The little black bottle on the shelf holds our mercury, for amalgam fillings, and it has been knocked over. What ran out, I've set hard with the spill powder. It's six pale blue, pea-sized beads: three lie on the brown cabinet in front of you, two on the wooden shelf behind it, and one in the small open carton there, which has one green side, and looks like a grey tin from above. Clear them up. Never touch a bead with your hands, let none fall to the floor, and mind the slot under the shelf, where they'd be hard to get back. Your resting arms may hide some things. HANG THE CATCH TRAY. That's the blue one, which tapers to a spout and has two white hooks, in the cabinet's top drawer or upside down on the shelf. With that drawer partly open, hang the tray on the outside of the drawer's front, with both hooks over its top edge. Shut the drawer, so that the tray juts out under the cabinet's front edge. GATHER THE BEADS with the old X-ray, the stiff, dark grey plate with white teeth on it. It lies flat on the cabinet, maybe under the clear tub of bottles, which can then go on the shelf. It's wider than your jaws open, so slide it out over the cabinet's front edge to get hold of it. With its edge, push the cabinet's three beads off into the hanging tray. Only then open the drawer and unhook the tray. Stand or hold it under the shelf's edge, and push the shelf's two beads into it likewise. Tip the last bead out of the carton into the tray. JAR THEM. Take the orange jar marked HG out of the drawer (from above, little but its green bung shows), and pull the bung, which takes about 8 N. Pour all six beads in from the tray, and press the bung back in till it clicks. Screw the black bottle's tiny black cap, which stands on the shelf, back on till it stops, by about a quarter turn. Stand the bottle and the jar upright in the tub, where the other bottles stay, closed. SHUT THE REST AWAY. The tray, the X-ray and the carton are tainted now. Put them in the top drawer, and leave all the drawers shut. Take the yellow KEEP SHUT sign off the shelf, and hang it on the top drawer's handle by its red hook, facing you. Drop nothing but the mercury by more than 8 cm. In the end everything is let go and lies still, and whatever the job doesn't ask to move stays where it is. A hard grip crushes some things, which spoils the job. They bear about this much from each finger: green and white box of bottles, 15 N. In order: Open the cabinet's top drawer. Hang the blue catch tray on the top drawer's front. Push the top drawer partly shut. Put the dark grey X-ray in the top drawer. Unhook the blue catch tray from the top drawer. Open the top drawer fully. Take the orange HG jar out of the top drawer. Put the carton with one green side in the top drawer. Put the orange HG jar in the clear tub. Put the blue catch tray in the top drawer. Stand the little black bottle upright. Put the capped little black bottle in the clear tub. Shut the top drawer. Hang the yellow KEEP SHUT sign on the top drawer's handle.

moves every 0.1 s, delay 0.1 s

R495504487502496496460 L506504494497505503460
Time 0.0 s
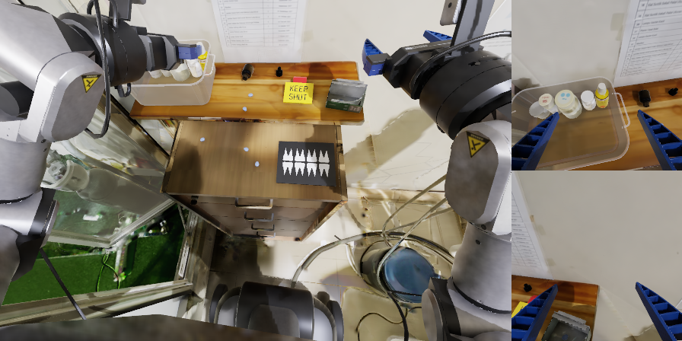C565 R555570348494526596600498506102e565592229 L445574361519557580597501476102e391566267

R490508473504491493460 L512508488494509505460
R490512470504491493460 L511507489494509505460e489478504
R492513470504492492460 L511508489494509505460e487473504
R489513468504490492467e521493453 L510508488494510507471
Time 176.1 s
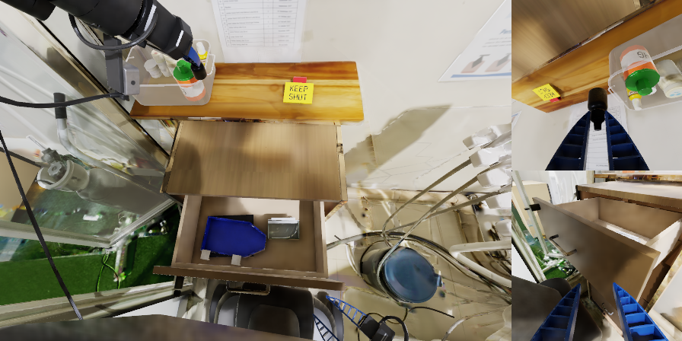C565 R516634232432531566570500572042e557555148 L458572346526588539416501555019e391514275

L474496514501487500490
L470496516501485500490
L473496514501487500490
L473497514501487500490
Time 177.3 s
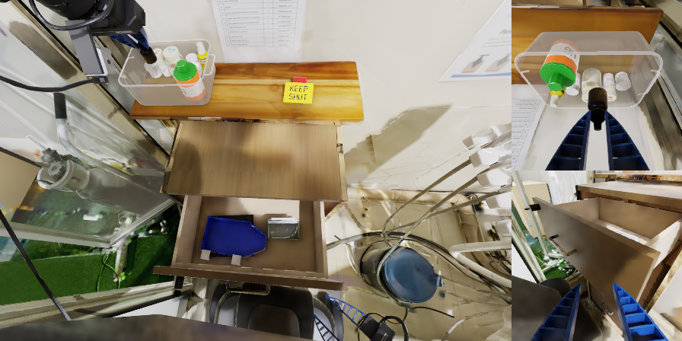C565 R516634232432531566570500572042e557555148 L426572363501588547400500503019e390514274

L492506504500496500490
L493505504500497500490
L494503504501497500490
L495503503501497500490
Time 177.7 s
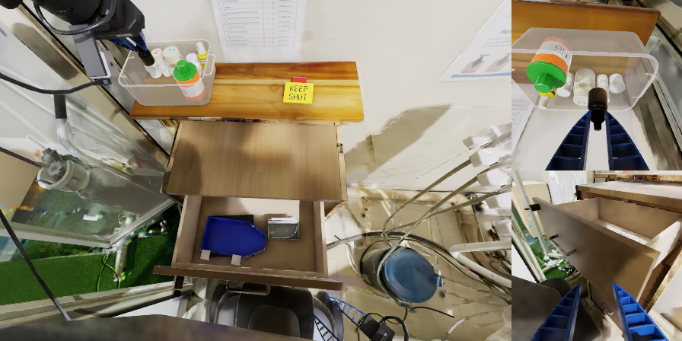C565 R516634232432531566570500572042e557555148 L423575364499588547400500498019e390515275

L495503503501497500490
L495503503500497500490
L497501502
L499499502
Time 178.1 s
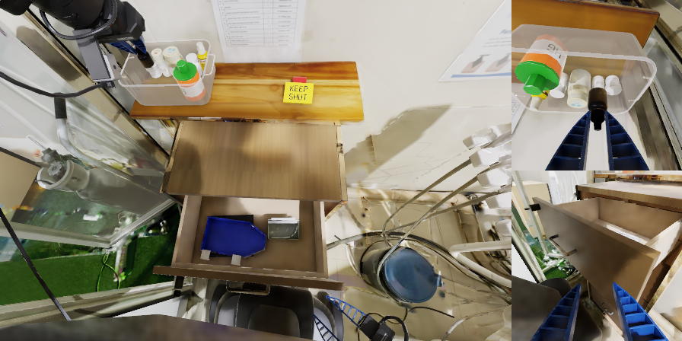C565 R516634232432531566570500572042e557555148 L422577365497588547400500494019e391516275

L499498501
L500498501
L500497501
L500497501
L500497501
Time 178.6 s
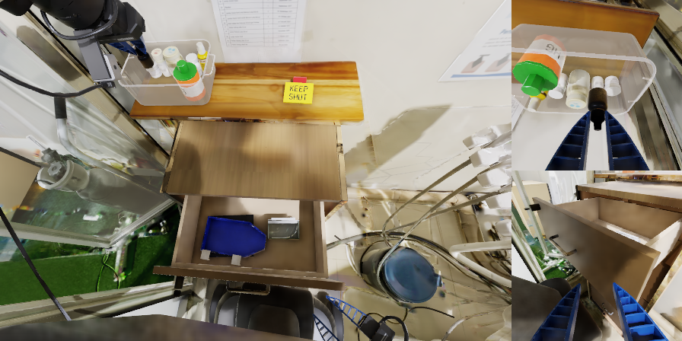C565 R516634232432531566570500572042e557555148 L421577366497589546400500494019e391516275

hold
hold
hold
hold
R495501503500500500460 L500515500
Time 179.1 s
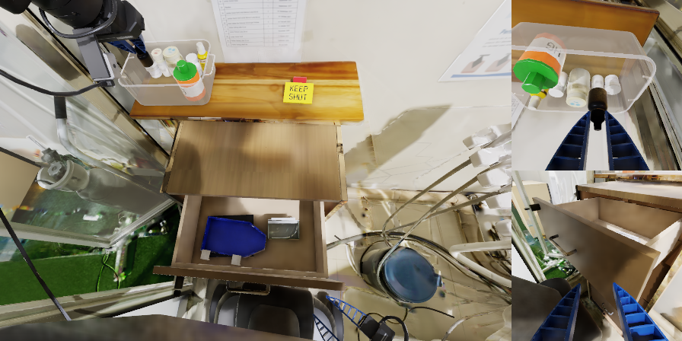C565 R516634232432531566570500572042e557555148 L421576366497588547400500494019e391516275

R490502505500500500460 L500530500
R490500506500500501473 L500532497
R490500506500500501493 L500531497
R489501507 L501534499
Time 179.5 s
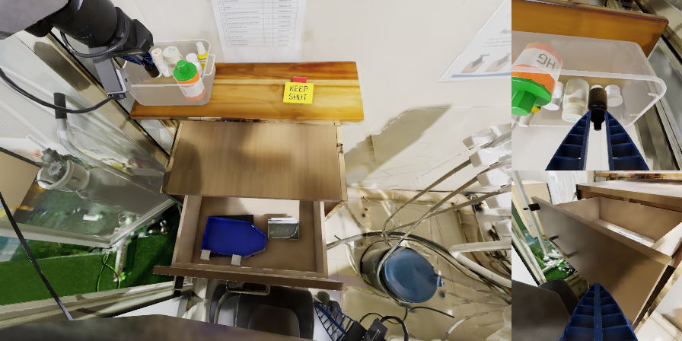C565 R513635233432532566570500572000e556556149 L421586366497588547400500493019e390519276

R490500506 L500532497
R489500507 L501525497
R487501508 L501521499
R489499512 L501514498
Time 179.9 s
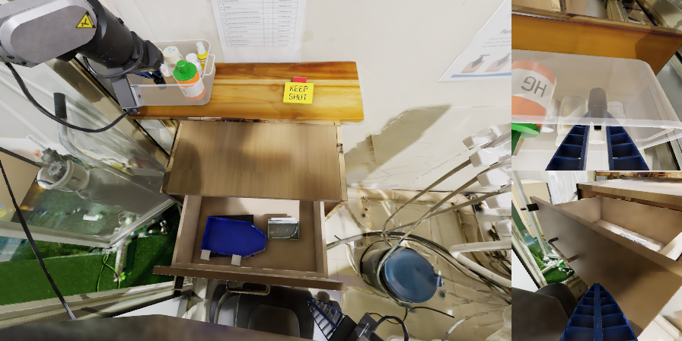C565 R509636236432532566570500572000e555558149 L421596366497588547400500493019e390523276

R493499514 L500506498
R497499518501501500500
R499499521501502500500e496510504
R500499529501505501500e493513506
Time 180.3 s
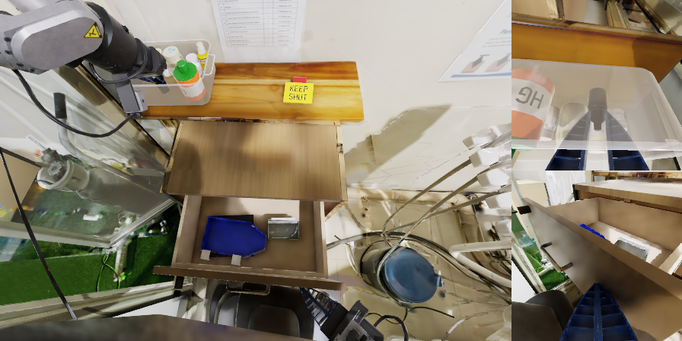C565 R507636241433532567570500571000e555561151 L421599366497588547400500493019e390524277

R502497539501508500500
R502497535501507500500
R501496534502506501500
R501499536501507500500
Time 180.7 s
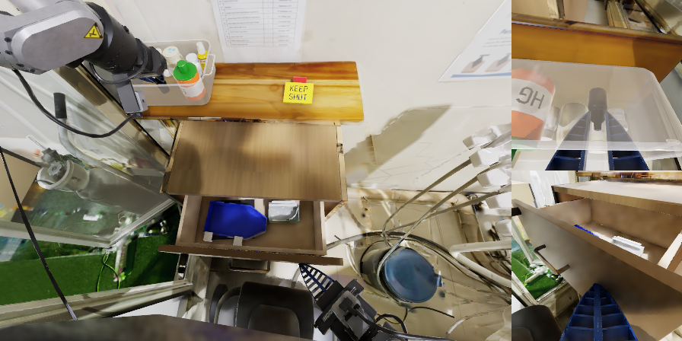C565 R508636253439532573577500564000e553566153 L421599366497588547400500494019e390524277

R501498534501506500500
R500496534501506501500
R500497536501507501500
R500496533502506500500
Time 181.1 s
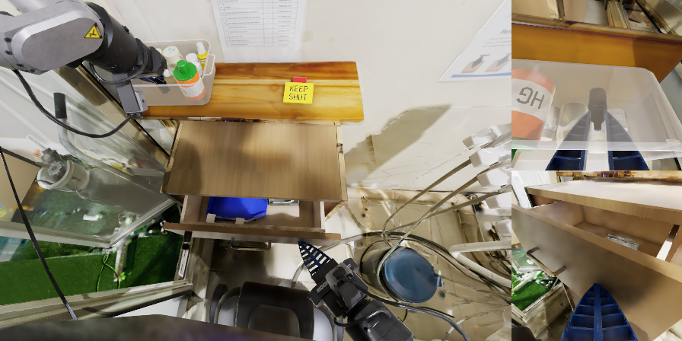C565 R509637266446532578582500557000e553572157 L421599366497588547400500494019e390524277

R500496533501506500500
R500497536501507500500
R500496533502505500500
R499497529501505501500
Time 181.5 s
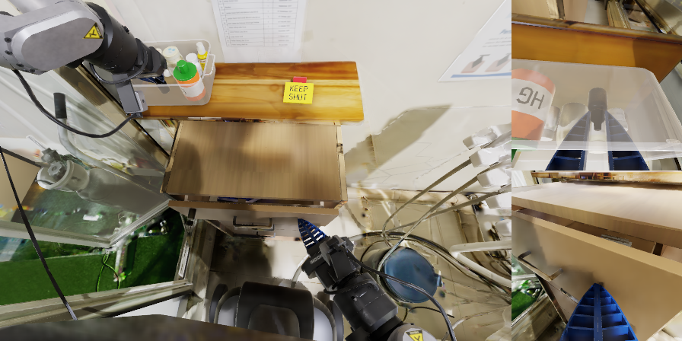C565 R510637278454532583587499549000e555577163 L421599366497588547400500494019e390524277

R500499526500505500500
R499499521
R499499515501501500500
R502500511e487506503
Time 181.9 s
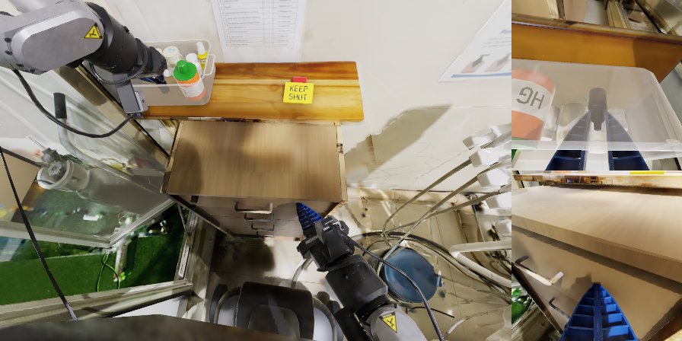C565 R510636289459531585590500544000e557583169 L421599366497588547400500494019e390524277

R502500510
R502500506
R502500503
R502498494
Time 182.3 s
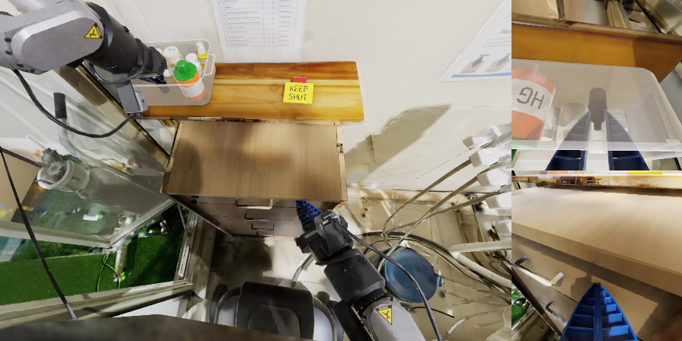C565 R510636291459531586590500543000e554584170 L421599366497588547400500494019e390524277

R502497488
R500498484e527490497
R499499486e528491501
R497498489
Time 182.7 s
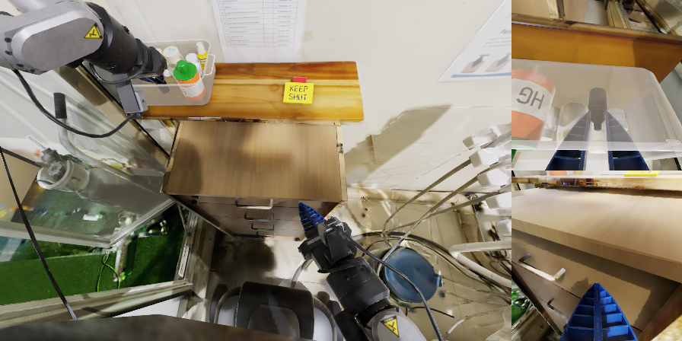C565 R511635287461531587591500542000e560581169 L421599366497588547400500494019e390524277

R497498492
R499498493
R499498493
R498498492e505496498
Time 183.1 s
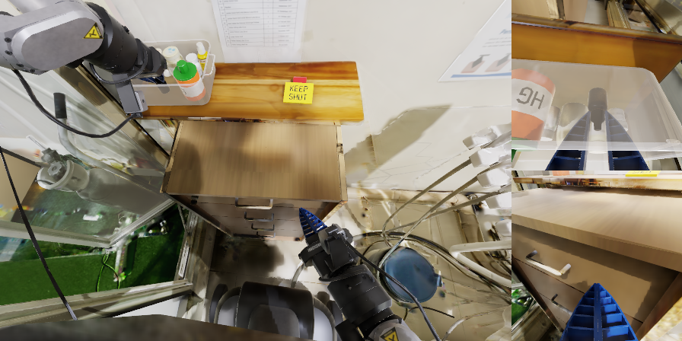C565 R511634284460531586591500542000e568579170 L421599366497588547400500494019e390524277

R498499494e496497494
R501501497
hold
hold
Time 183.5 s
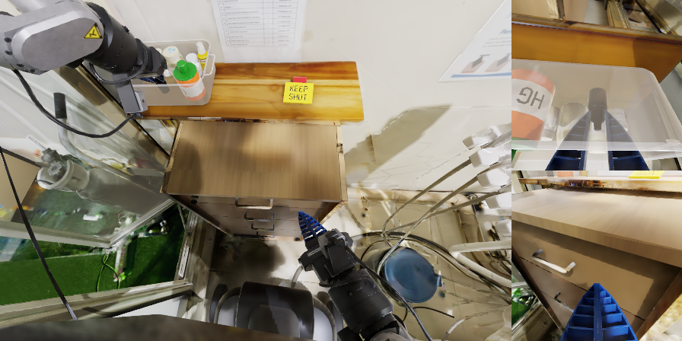C565 R510634282459531586590500543000e570577169 L421599366497588547400500494019e390524277

hold
R508489494500499500540e509489494 L500499500500500500514
R516477488500496500540e527477495 L500499500500500500510
R520473485500495500540 L500498501501500500507
R513482490500496499520 L501496503
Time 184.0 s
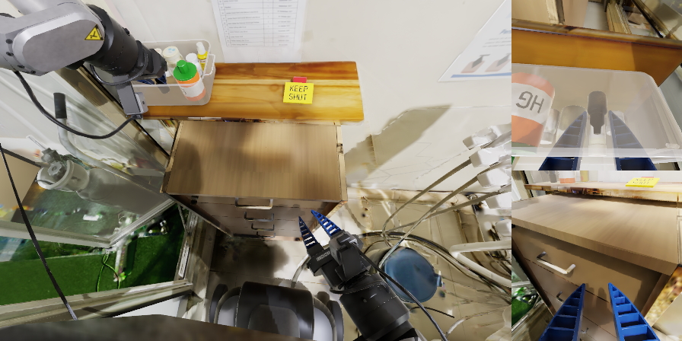C565 R514628279457530585589500545037e577572169 L421599365497589546400500494028e390524277

R517475491500494499507 L500481503
R526462490501492500500 L500465503
R532454496501491499500 L502447500501499499500
R529455501500491499500 L502440493500498499500
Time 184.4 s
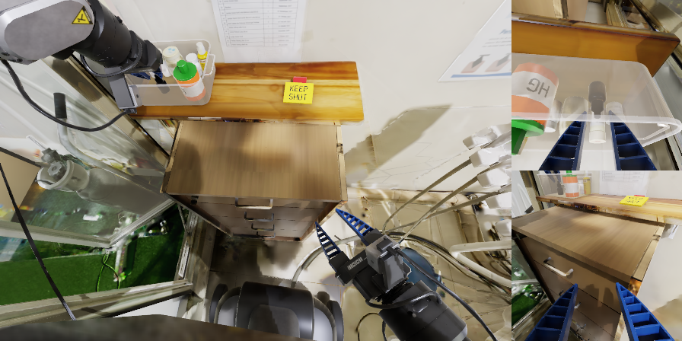C565 R524615275450530582586501552050e594556174 L421592364497589545400500493028e390521276

R518470517499496498500 L507458487496496499500
R506487528498500497500 L513481483493495498500
R502488536498504499500e505509519 L514493480491494497500
R500489525500503500500 L508493489495496498500
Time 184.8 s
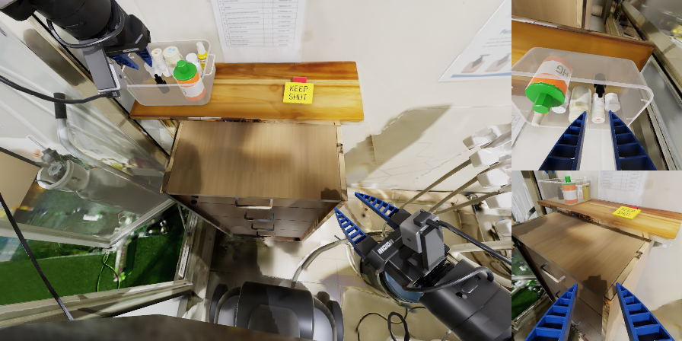C565 R531605282449533579584501554050e605543184 L424580357495593536401500487028e391516276

R498493526498502498500e516493546 L509494490496495498500
R498494532497503497500 L511497484493493498500
R497490537499503497500 L514498482491494498500
R496492525 L509497490495496498500e508489502
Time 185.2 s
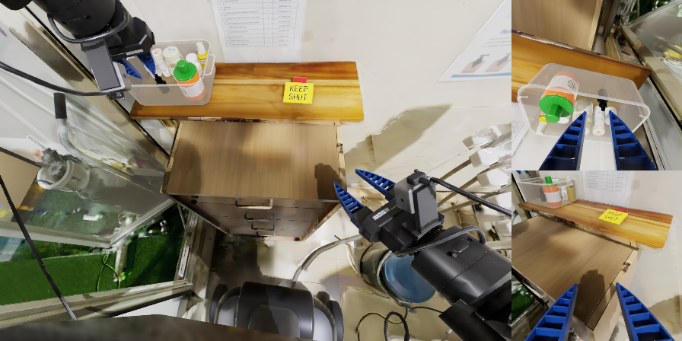C565 R532603294455538581587501549050e610542199 L427580349495597526402500478028e393514277

R496492525499502499500 L509499490495496498500e507488501
R499496532496505498500 L509500485493494498500
R497490539498504497500 L513502482491493497500
R497492527 L509500489494496498500
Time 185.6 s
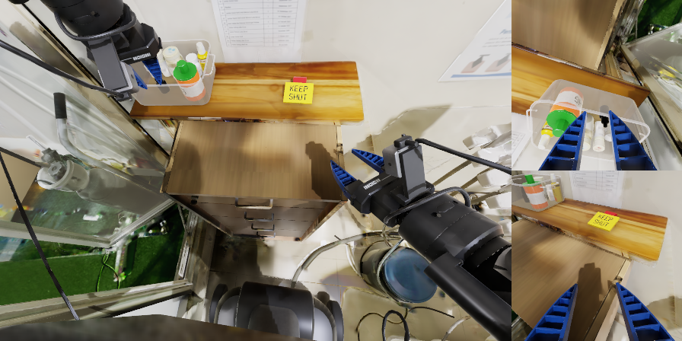C565 R531602305460542581590501544050e611544212 L431582342496599514404501471028e397512278

R496493527498504499500 L510504490495496498500
R496497531493508499500 L514508486492494496500e509493503
R491490539494507498500 L517511482490494495500e511493504
R493491526497503499500 L508504493496496498500
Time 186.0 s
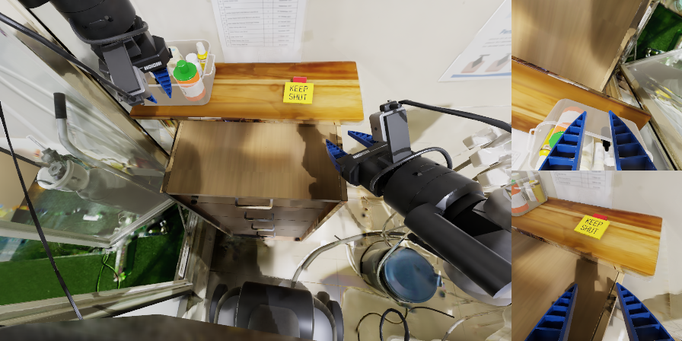C565 R530601317468550581593503536050e608546226 L437585335500600501407501464028e399512280

R491492525496505499500 L512507490494496497500
R491498528490509499500 L519512483490493495500
R487491528493507500500 L517513484491494495500
R488491529494507499500 L516513484491494495500e507499504
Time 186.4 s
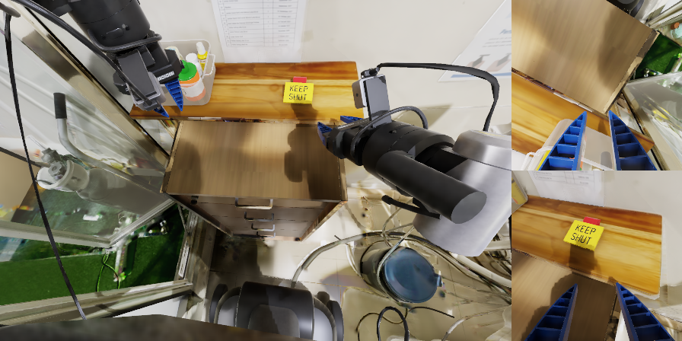C565 R528600327476559577596505526050e602548241 L442590329505599490410500457028e402512282

R488495530490509499500 L520514481489493494500e508500505
R489493526492507499500 L514511486492494496500
R489492529492508499500 L506504496497497498500
R488495532489511499500
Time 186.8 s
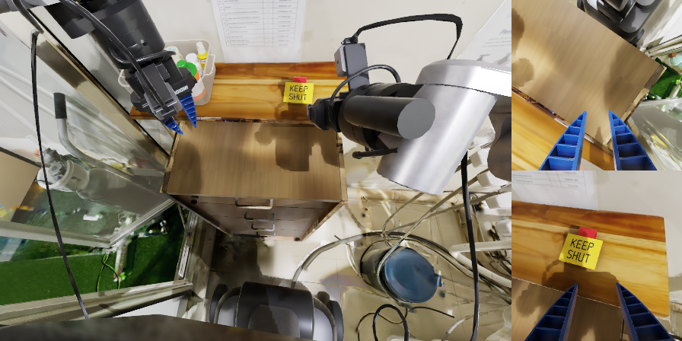C565 R524599336485569571599507514050e592549256 L448595322513597477414500449028e404514283

R488493526493508500500 L501498503
R489493526493508500500 L501498502
R489497530489510499500 L501498502
R489494525492507499500 L501499502
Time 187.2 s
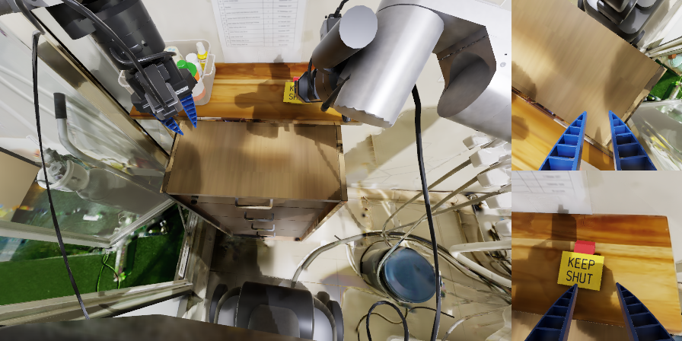C565 R520598347494579561600507500050e579547268 L448595322513596477414500449028e404514284

R490494525492508500500 L501499502
R490498528490510499500
R490496525492508500500
R494503517496505500500
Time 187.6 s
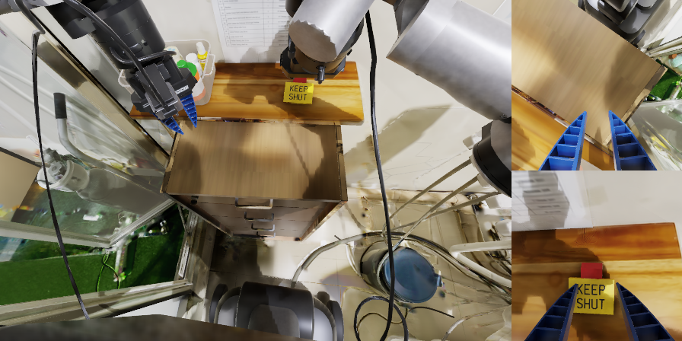C565 R516597357501586551599506488050e562542277 L448595322513596477414500449028e404514284

R499510513498503500500 Le502495500
R498512510498501500500 Le502495500
R499508507
R500507505
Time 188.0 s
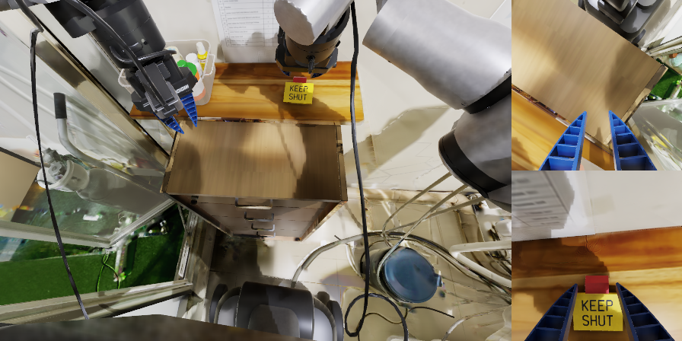C565 R515601362503588547599505484050e554541279 L448595322513597478414500449028e405513284

R500507504
R501508504
R501508503
R501508503
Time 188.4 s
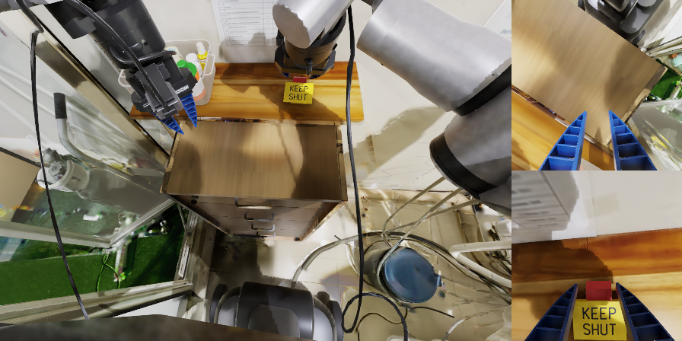C565 R515603363503588548599506484050e552542279 L448595322513597478414500449028e405513284

R501508503
R501505502
R501502501
hold
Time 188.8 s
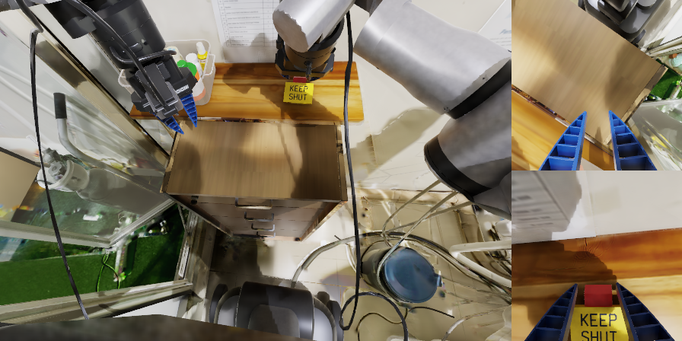C565 R515606364503588547599506484050e551543279 L448595322513597478414500449028e405513284

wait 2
R500500500500501500494
R500500500500501500494
R500500500500500500488
R501500500500500500488
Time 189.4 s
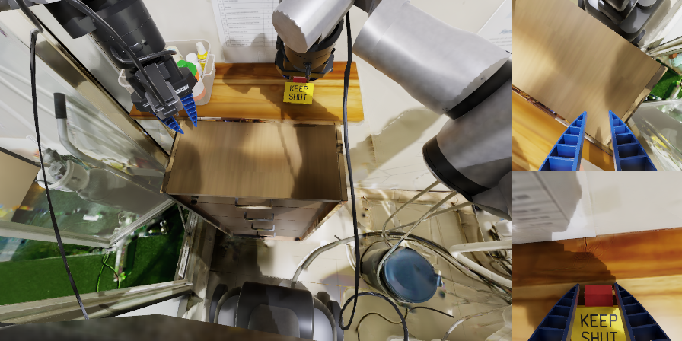C565 R515606364503588547598506484045e551543279 L448595322513597478414500449028e405513284

R501500500500500500488
R500500500500500500488
R500500500500500500488
R500500500500500500494
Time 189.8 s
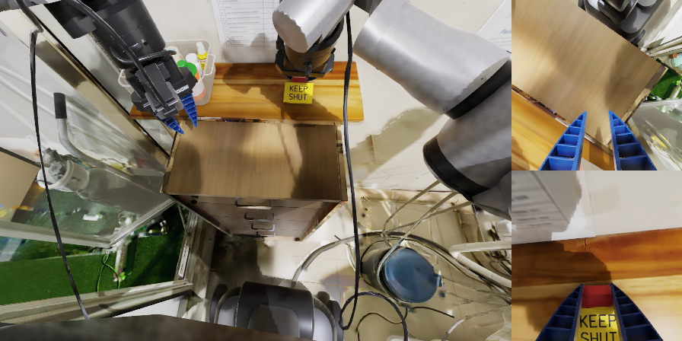C565 R515606364503588547598505484035e551543279 L448595322513597478414500449028e405513284

R500500500500500500494
R500500500500500500494
R500500500500500500504
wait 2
R496489490500496500500
R492478479500491500500
